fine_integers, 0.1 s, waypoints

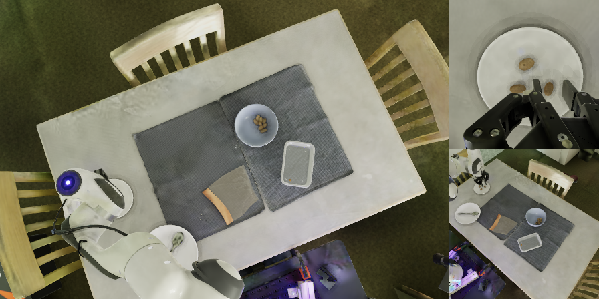R 637 388 31, -3 3 -100, 99 -11 -3, 33. Camera 451 32 1294, 13 -5 -99, -38 -93 0
63698,38754,3091,-23155,-20693,43,3269

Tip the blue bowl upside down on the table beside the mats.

64203,38727,2437,-23483,-20862,43,3191
